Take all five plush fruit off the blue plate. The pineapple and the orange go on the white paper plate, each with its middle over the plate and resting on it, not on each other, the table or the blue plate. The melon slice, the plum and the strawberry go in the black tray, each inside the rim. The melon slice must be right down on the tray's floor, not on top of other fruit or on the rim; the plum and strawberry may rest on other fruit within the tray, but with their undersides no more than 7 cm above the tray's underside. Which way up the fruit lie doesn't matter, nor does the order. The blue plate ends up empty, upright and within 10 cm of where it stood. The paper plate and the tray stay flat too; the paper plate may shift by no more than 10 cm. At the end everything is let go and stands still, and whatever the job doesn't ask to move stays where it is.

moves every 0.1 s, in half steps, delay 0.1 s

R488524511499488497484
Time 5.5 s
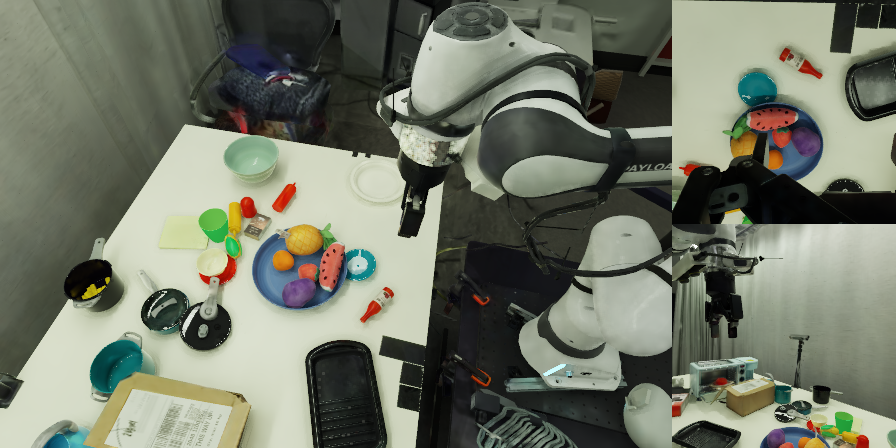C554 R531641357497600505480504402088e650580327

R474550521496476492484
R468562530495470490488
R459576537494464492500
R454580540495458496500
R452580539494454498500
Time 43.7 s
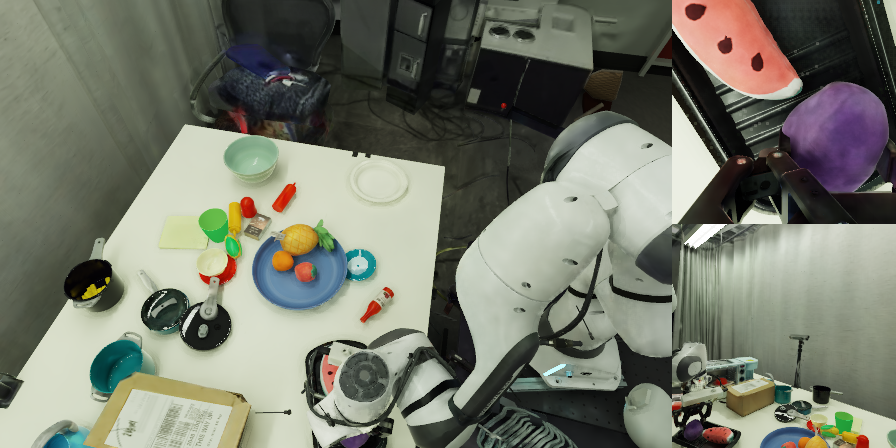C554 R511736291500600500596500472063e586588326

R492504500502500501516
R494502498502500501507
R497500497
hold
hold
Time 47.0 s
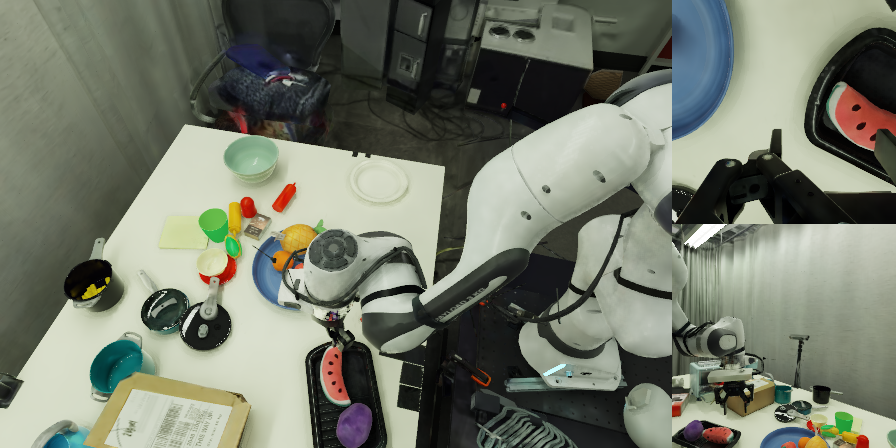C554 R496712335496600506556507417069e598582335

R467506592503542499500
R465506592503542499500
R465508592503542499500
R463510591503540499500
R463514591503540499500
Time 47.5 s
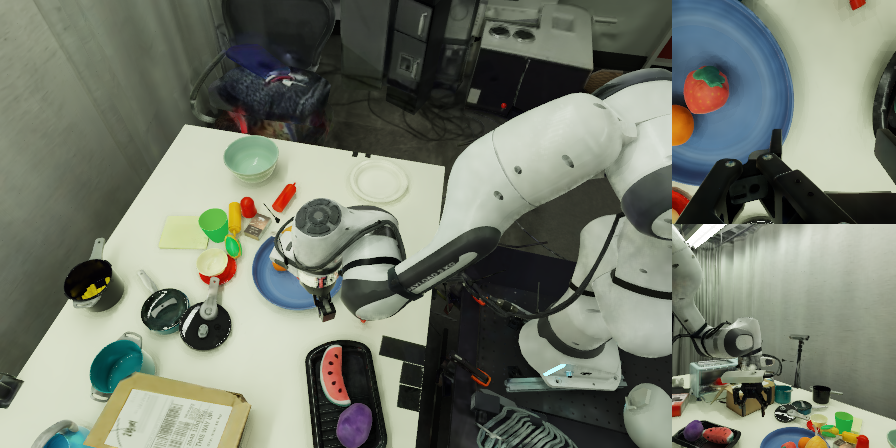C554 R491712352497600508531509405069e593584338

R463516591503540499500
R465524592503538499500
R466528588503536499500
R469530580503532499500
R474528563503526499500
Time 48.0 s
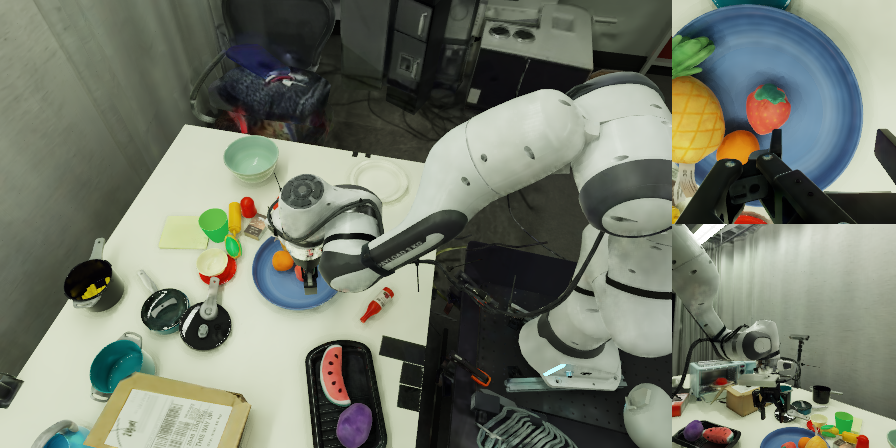C554 R486714369499599511507511401069e587587341

R477530547501522498500
R482530536501518498500
R484530531501514498500
R487528527501512498500
R488524524498510499500
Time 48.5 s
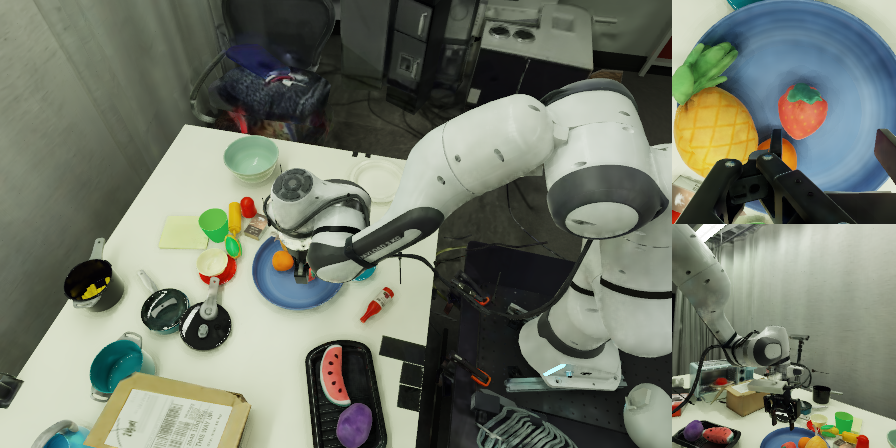C554 R483718377501599513494513401070e581591343

R490518518498506499500
R491518514
R493520510498504499500
R493522508
R493524508497506501500
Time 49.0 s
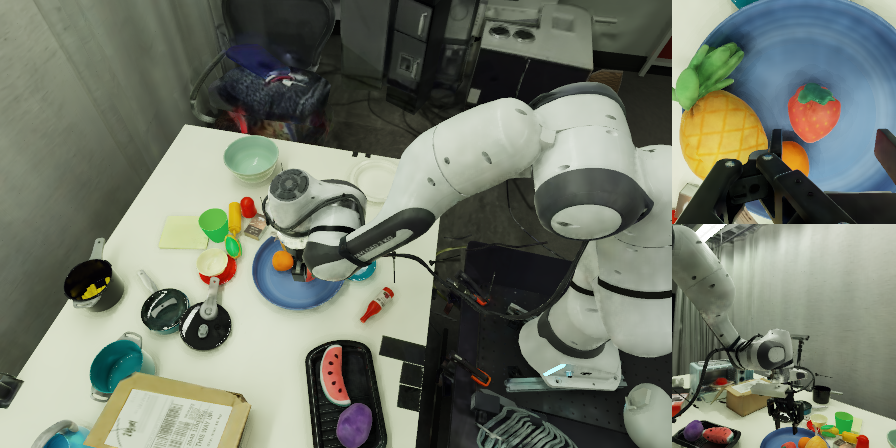C554 R482721380502599513491513401070e579593344

R494520506
R494514506
R492510504
R491508503
R491508503
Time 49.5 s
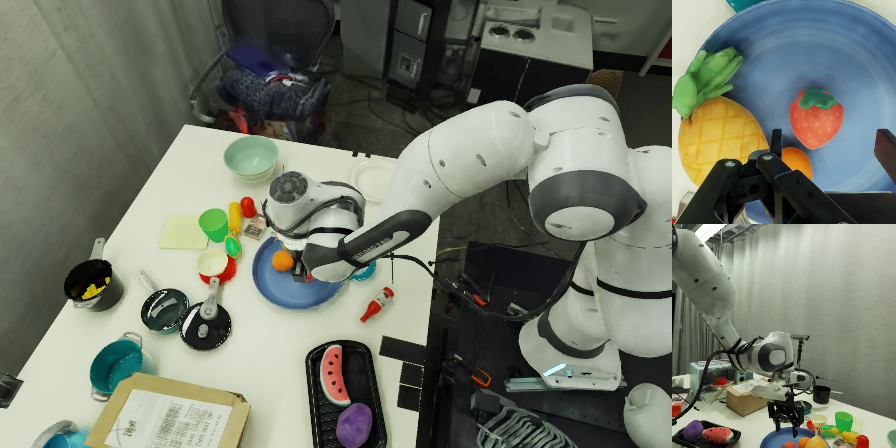C554 R483723381503599513489513401070e577594344

R491508503
R493508502
R494506500
R495504496
R496500492
R498500493
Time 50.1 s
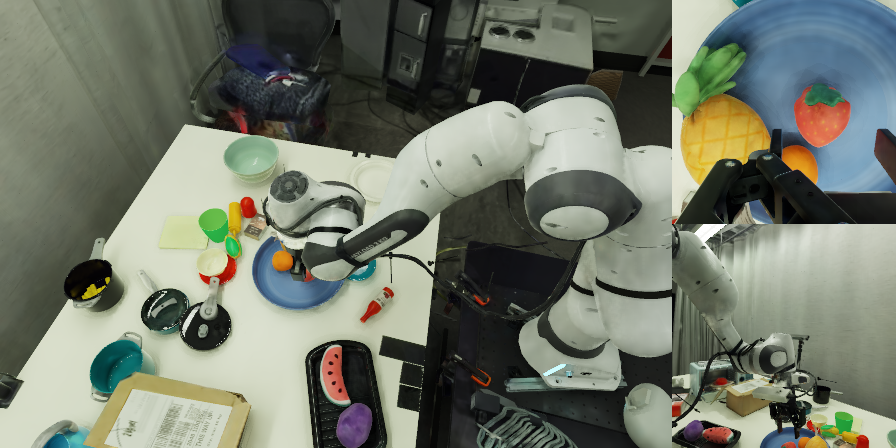C554 R482724382502599513488513402070e577595345

R499498496
hold
hold
hold
hold
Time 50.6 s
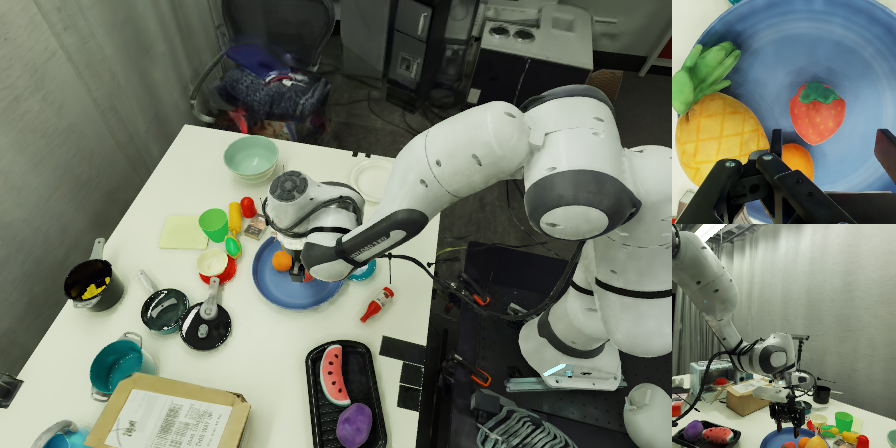C554 R481724381502599512488512401070e577595345

hold
hold
hold
R503528503
R506558506
R506562506
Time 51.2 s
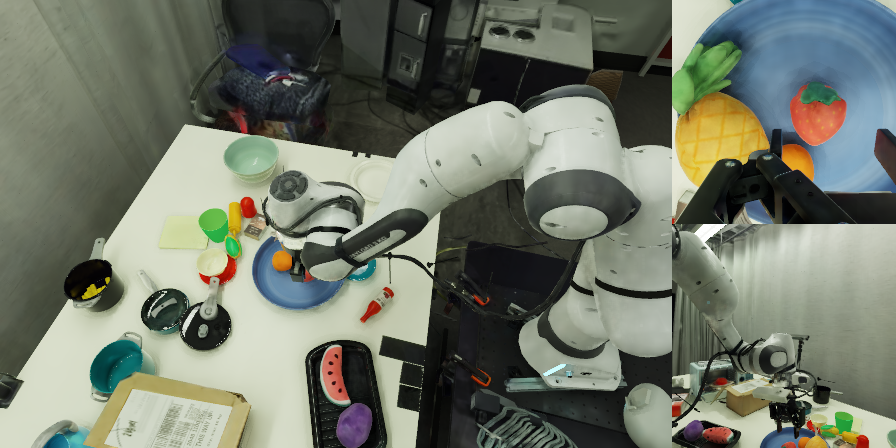C554 R481725381502599512489512401070e576595345

R506572508
R505570506
R503558505
R501548504
R499532502
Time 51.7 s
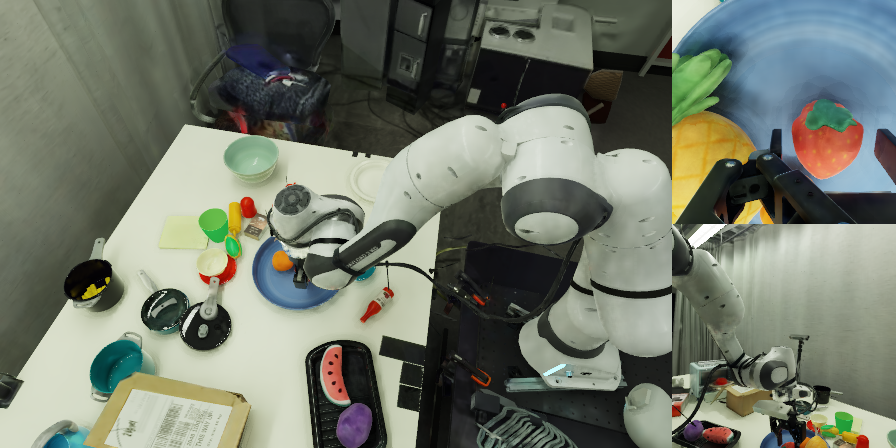C554 R482736383502599512489512401070e571600347

R497520501
R497510501
R496506501
R496504501
R497506501
R497506501
R497506501
R498506499500500500460
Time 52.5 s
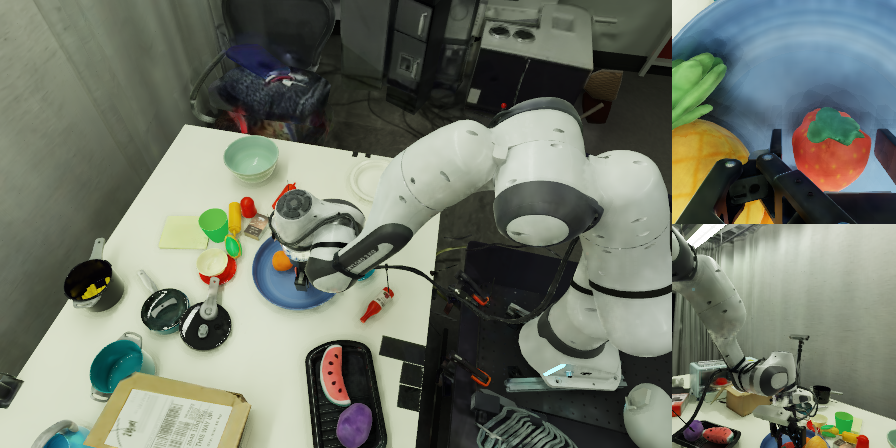C554 R483740383502599512489512401070e570601347

R498504499500500500460
R498502499500500500460
R497500501500500500460
R497500501500500500460
R500500500500500500460
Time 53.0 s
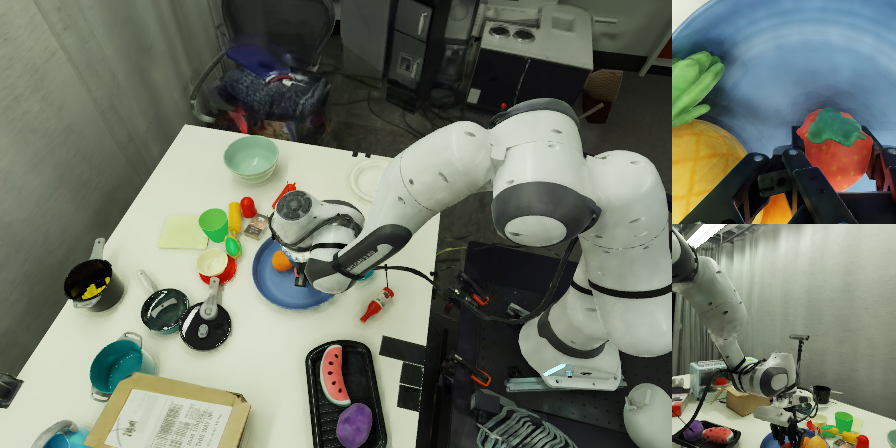C554 R482740383502599512489512401042e569602347

R500500500500500500460
R502500501500500500460
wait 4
R501482498
R501466498
R501436498
R505410497
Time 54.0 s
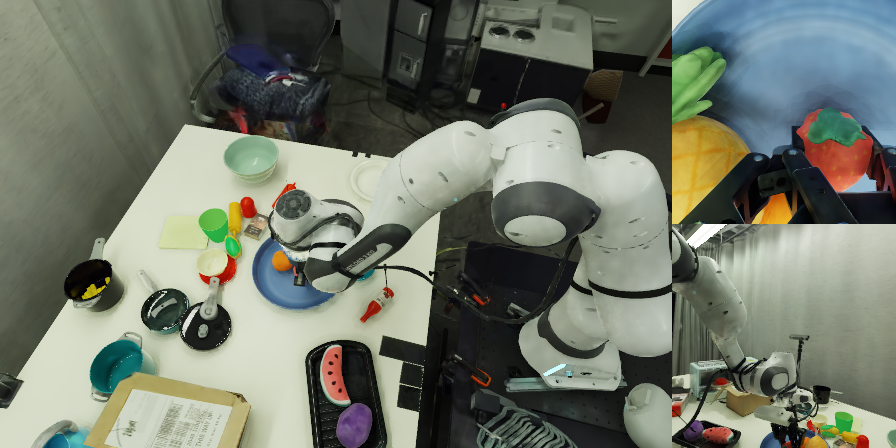C554 R481739383501599512489512401042e570601347

R511396497
R516392497
R518420495
R521448494
R521474494
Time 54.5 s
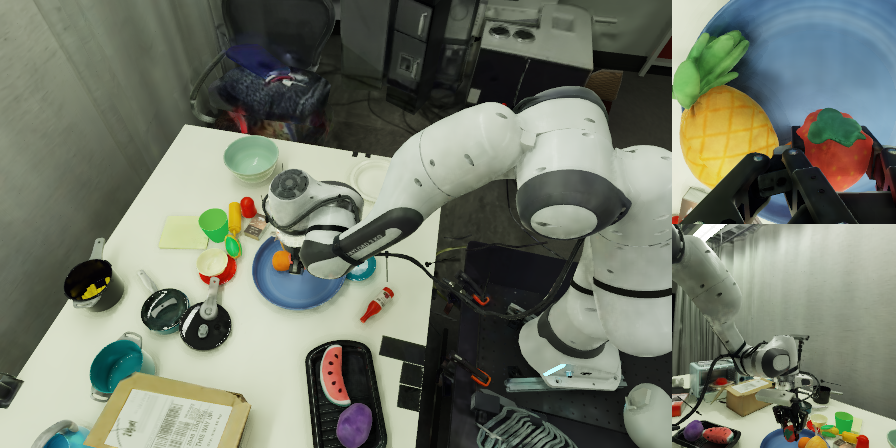C554 R480725384500599512488512401042e575596346

R521490494
R521494494
R521492494
R519492493
R514490494
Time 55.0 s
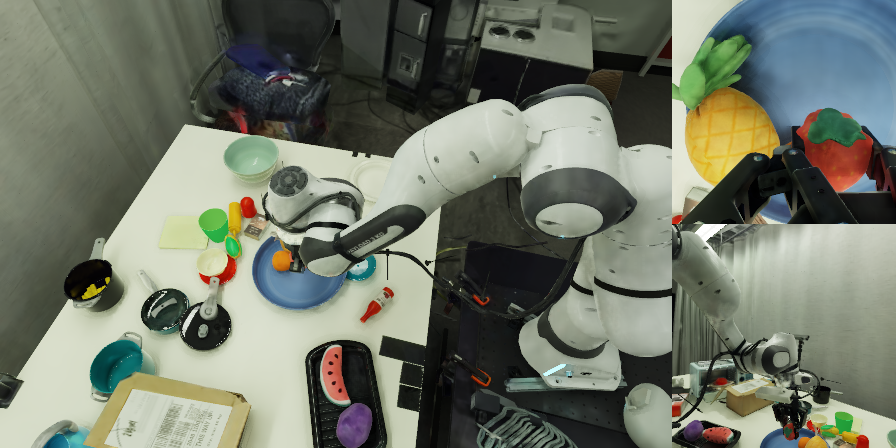C554 R481724384501599512488512401042e577595346

R510490495
R507492498
R503496499
hold
hold
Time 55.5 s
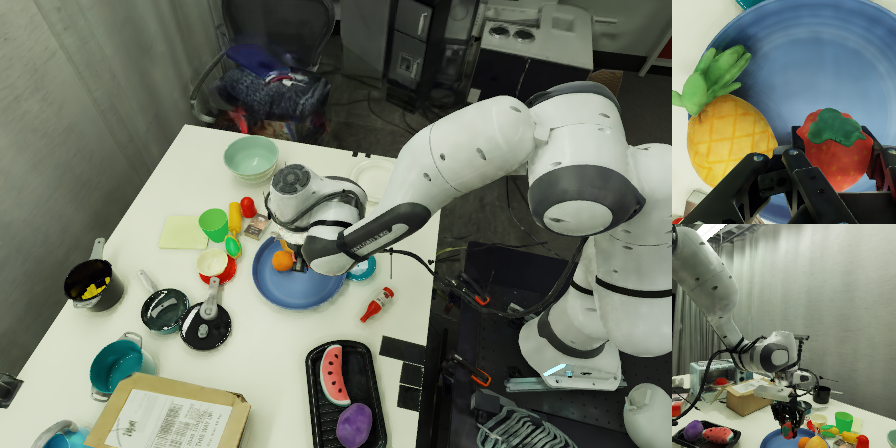C554 R483722383502599511488511401042e578594346

R497504501
R497504501
R497502503
R497502503
R497502503
R497502503
R497502503
R497502503
R497502503
R497502503
R497502503
R497502503
R505490483
R516476463500498500490
R527462441
R540450426498498499490
R552442416496496501490
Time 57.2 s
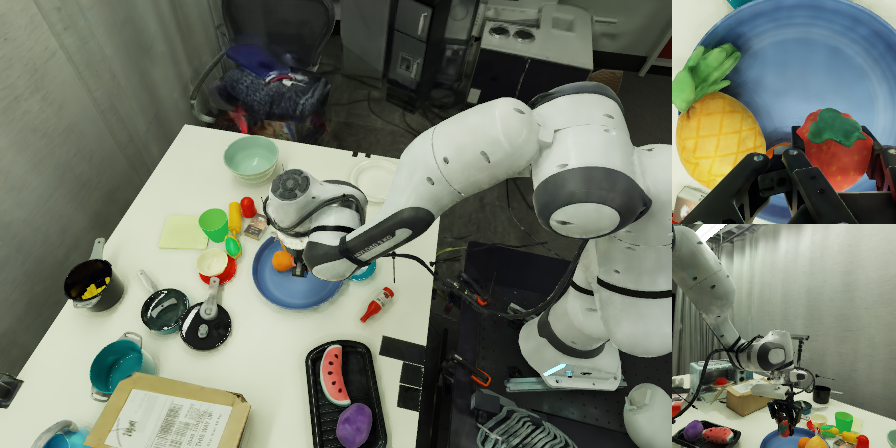C554 R483721378502599512491512401042e580593344

R559440412496496501490
R564446409494496500490
R567452408494496500490
R567462406494496498490
R568468404494496498490
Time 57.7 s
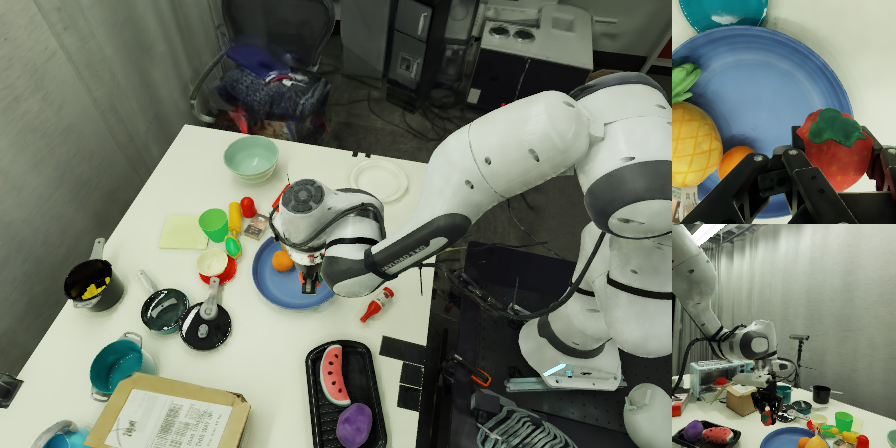C554 R489713363501600510495510401042e589586340

R565472405494498500490
R565478405494498500490
R565484405494496500490
R563488405494496500490
R561496404491496501490
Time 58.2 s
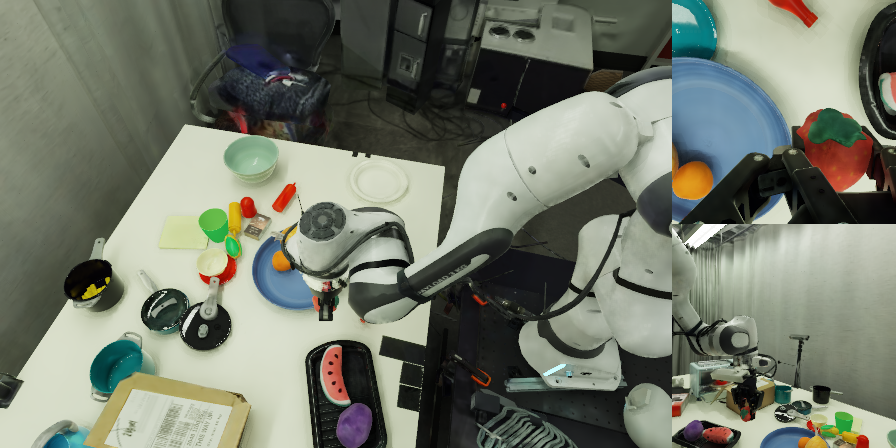C554 R497711347501600508500508400042e597582336

R557504405491498501490
R555508406491498503490
R551522409491498503490
R548534412491500503490
R545542418491500503490
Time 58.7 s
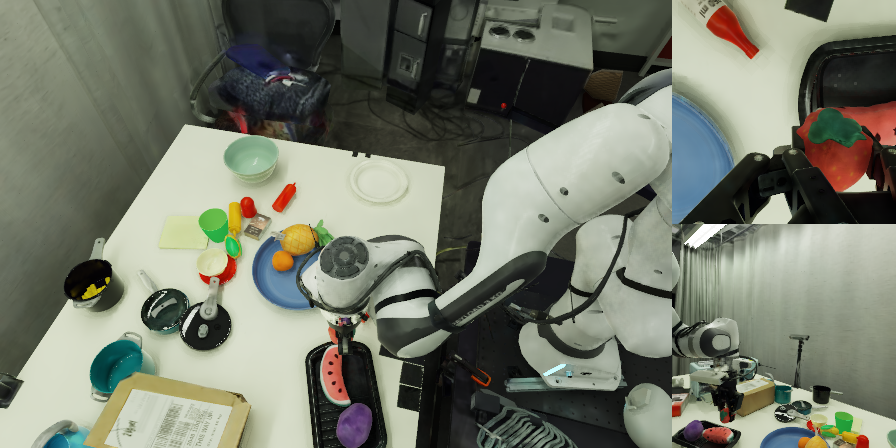C554 R506714331502600505505505400042e602580334

R539554428491500503490
R532566439491500503490
R519554460492502504490
R511558472493502502490
R504558480493504502490
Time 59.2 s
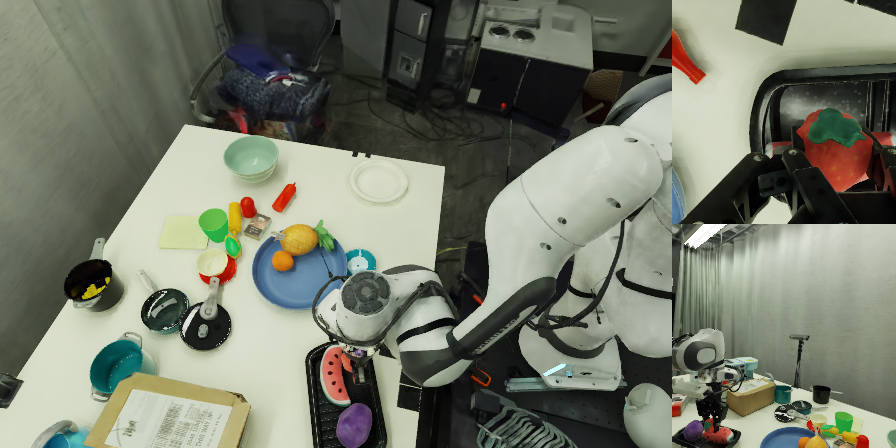C554 R512724320501600503508503400042e600581332

R501556484494504500490
R501552484496504501490
R500546485496504501490
R498536487495504503490
R497528489
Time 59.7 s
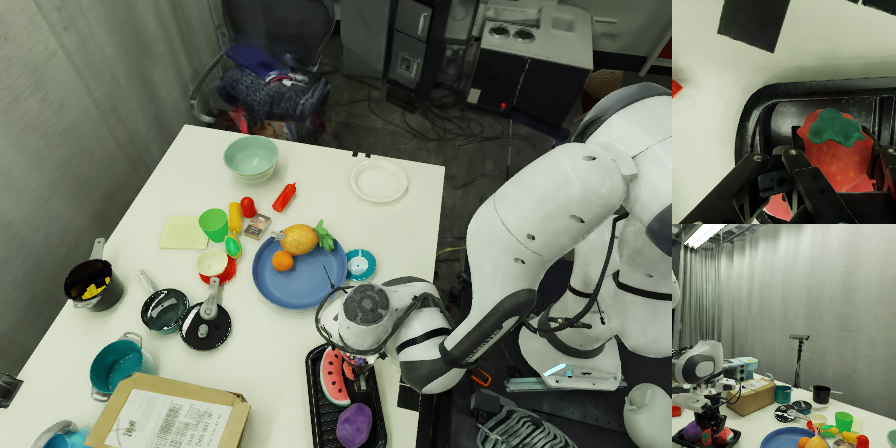C554 R513733319501600502508502400042e593584331

R497522489
R497520491
R497520491
R497516491
R496512492
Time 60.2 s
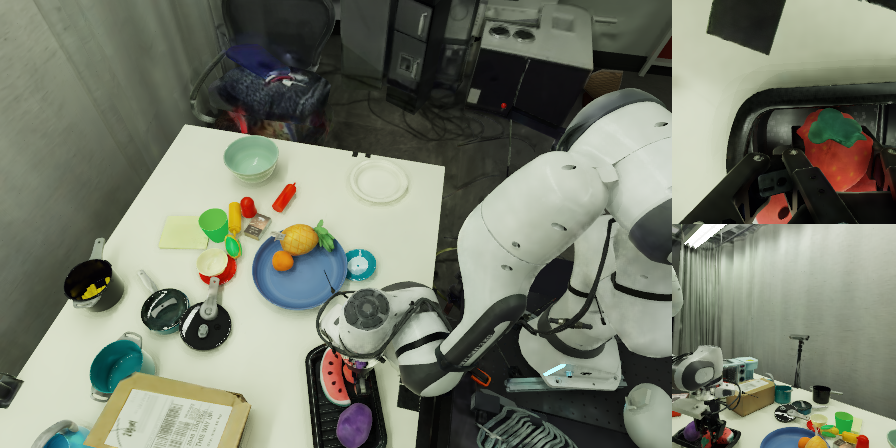C554 R513737319501600501508501400042e590586331

R496510492
R496506492
R496506492
R495504494499504502520
R495504494499504502520
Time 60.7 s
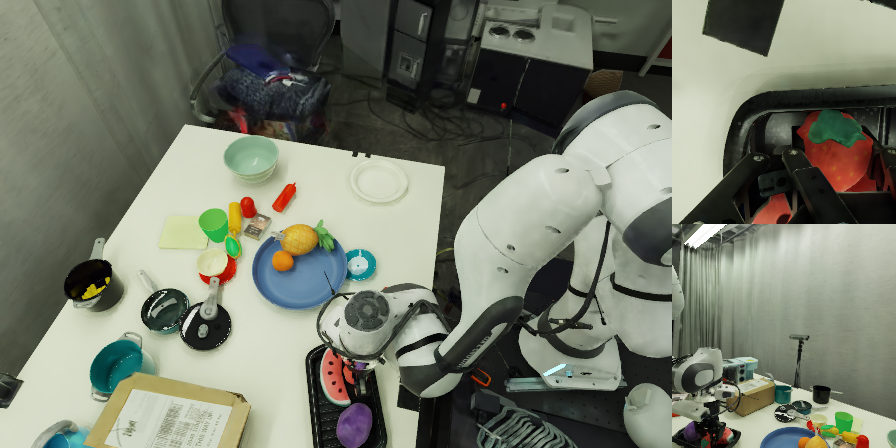C554 R513739318501600501508501400042e588586331

R495502494499504502520
R495502494499504502513
R495502496
R497502497
hold
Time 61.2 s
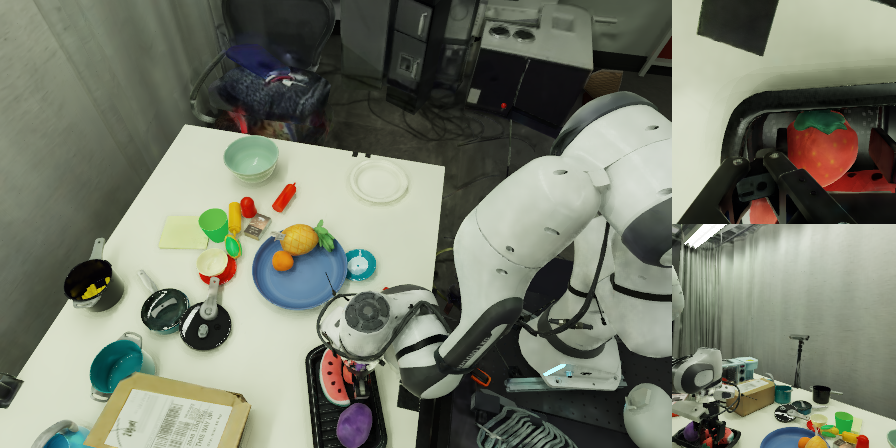C554 R513739318500600500506500400063e588586331

hold
hold
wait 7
R500474500
R500450500
R500424506
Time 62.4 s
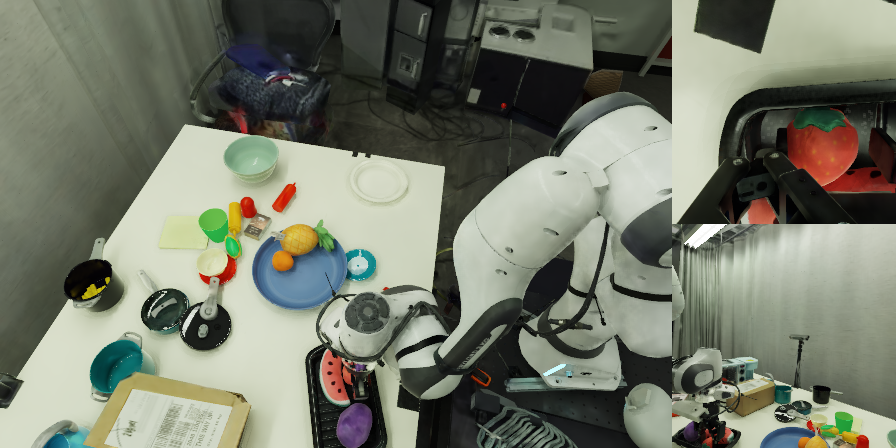C554 R512739317500600500506500400063e589586331

R504402514
R501392530499498497526
R501392544499498497526
R495406561497496497522
R492420573497494497513
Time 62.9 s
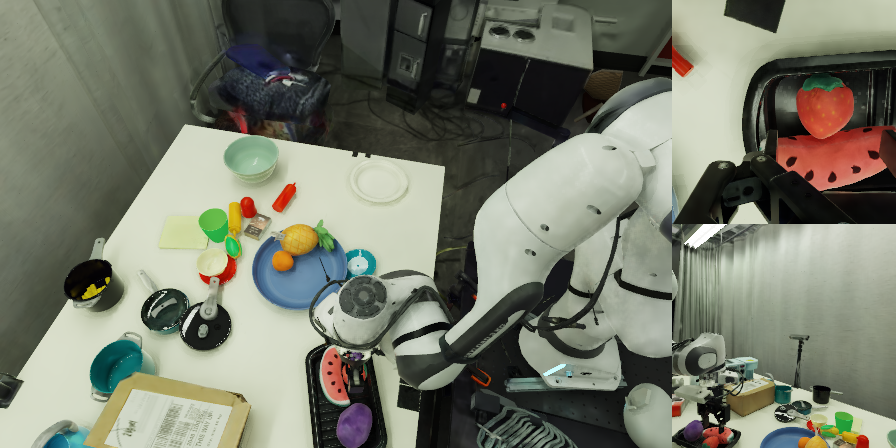C554 R509724321499600502506502400080e597582332

R487438582495494496500
R483450587495494496500
R481464588495494496500
R478472590495492494500
R477476587494492494500
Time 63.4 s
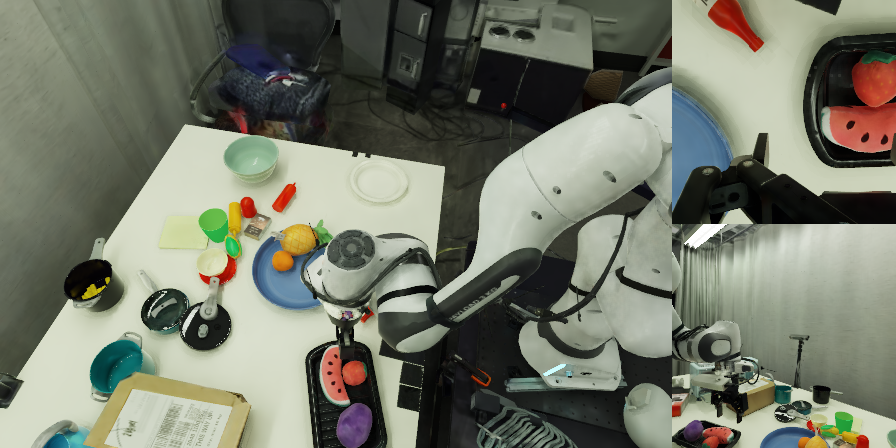C554 R504715336498600503508503400088e601581335

R473484586493492496500
R468492589493492496500
R469500587493492496500
R467504586493492496500
R466504588493492496500
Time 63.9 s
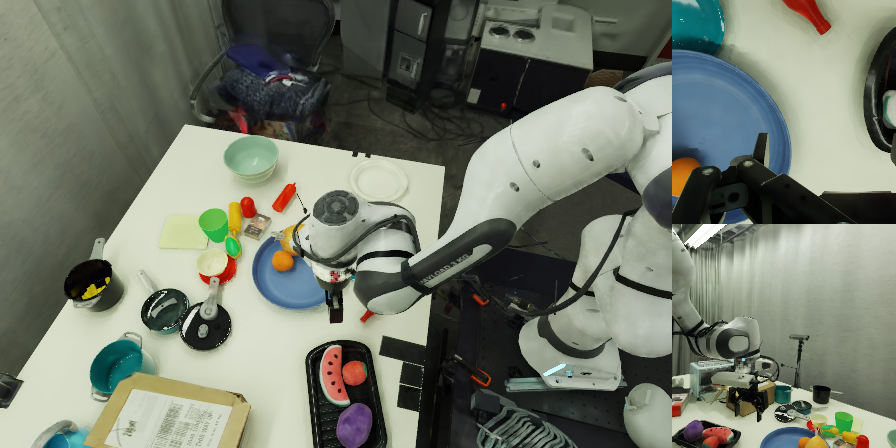C554 R498712353499600503511503401088e599582338

R465504585493492496500
R464502587493492496500
R462502587493492496500
R463502585493492496500
R462502587493492496500
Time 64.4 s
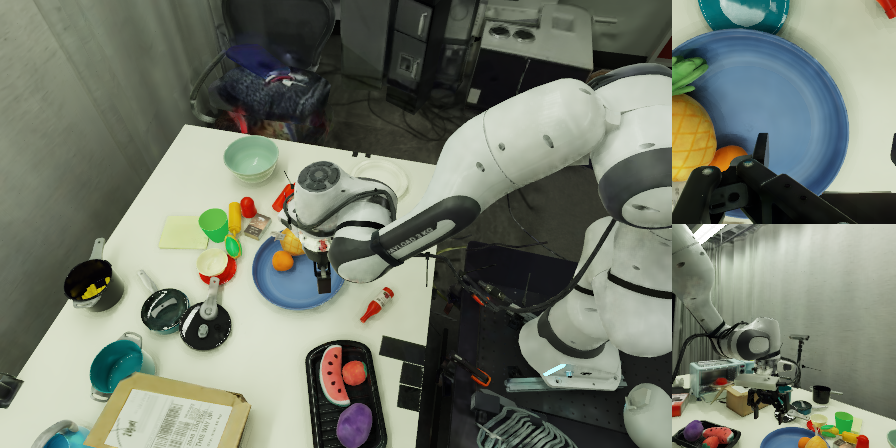C554 R492712369499600503513503401088e592585342

R462504589492492498500
R462504587492492498500
R462504589492492498500
R460506588492492498500
R459506586492492498500
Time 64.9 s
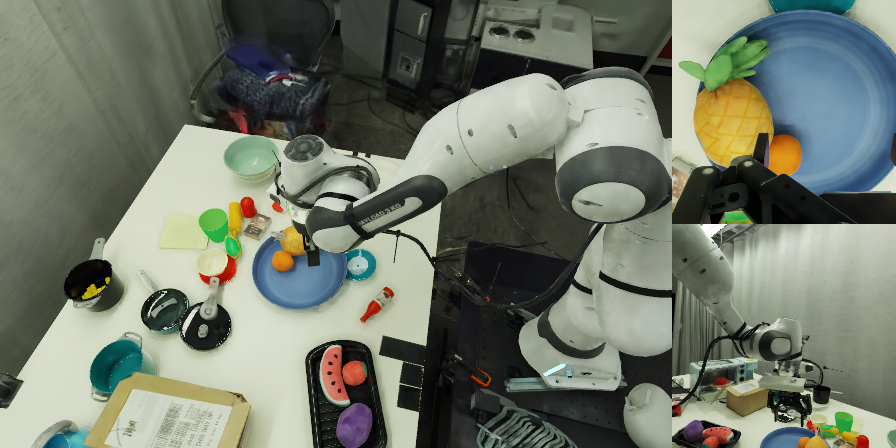C554 R486712386500600504516504401088e585590347

R469506559492492498500
R473506552492494498500
R476506543492494498500
R479506542490494499500
R481506540490494499500
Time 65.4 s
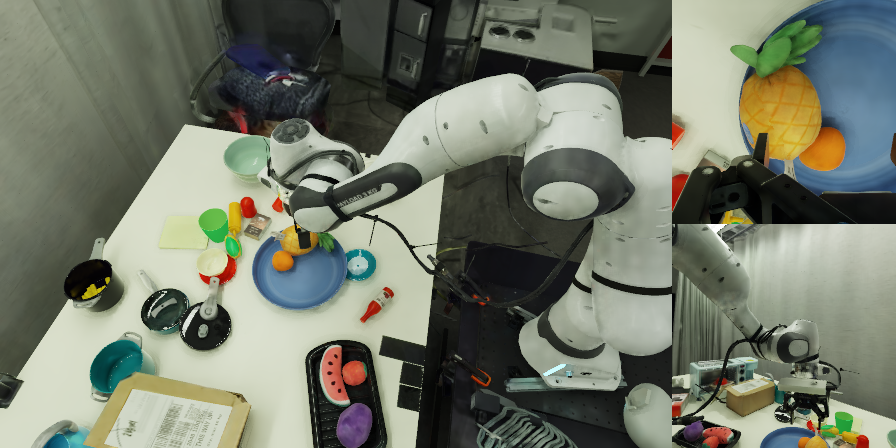C554 R480713397500600504518504402088e579595352

R484504537492494500500
R487504529492494500500
R489502522492494500500
R492504518492494500500
R493506517492496500500
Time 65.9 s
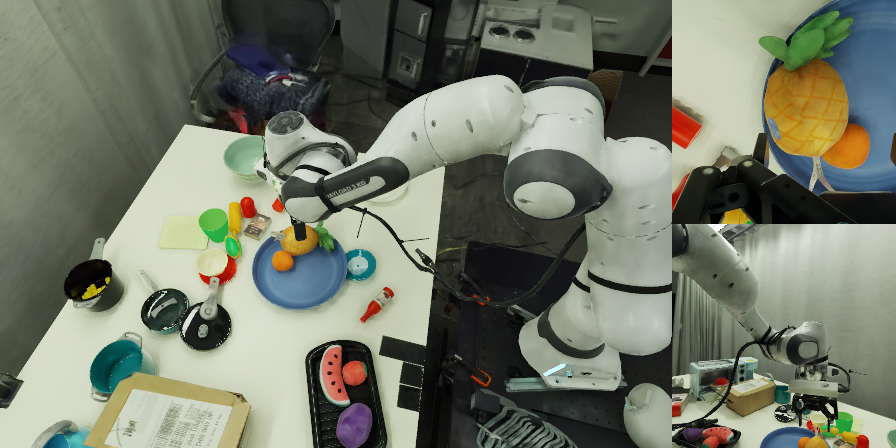C554 R478714403501600504519504402088e576598354

R495508517492496500500
R496508513492496500500
R497506510492496500500
R498502506492496500500
R501500503492496500500
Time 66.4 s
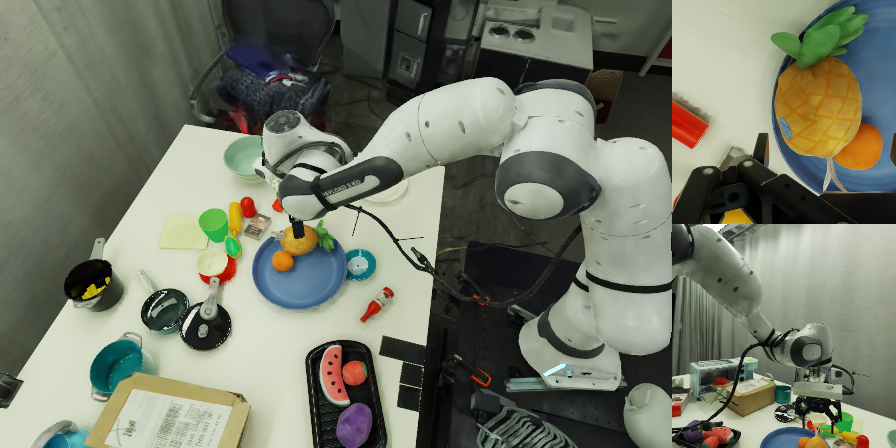C554 R476716406501600504519504402088e574600356

R502498501491496501500
R504498501491496501500
R504496501491496501500
R503496503494496500500
R501498503
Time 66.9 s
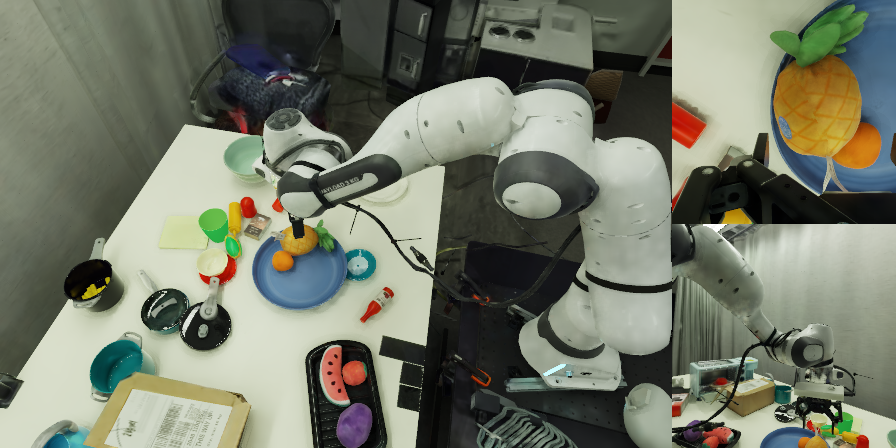C554 R476716406500600502519502402088e574600356

hold
hold
hold
hold
hold
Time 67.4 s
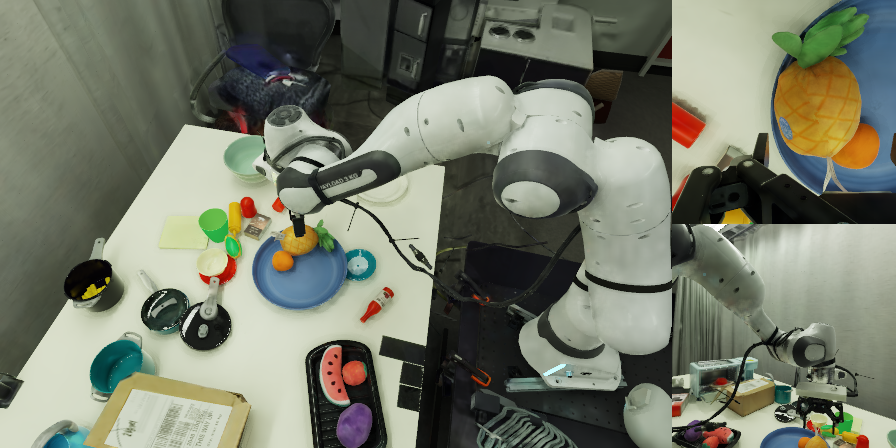C554 R477716406500600500521500402088e574600356

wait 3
R502528494508500500500
R502558492518500503500
R502566492522500505500
R507584498522502503500
R510588503518502502500
R510574509516502503500
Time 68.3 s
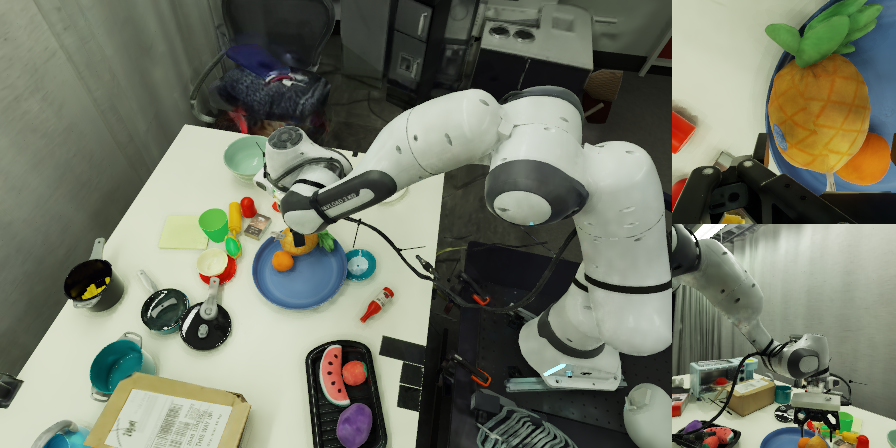C554 R476726405499600506522506403088e571603355

R508558513512502502500
R507542513510504503500
R505524510508504502500
R504512508508504502500
R505504506508502502500
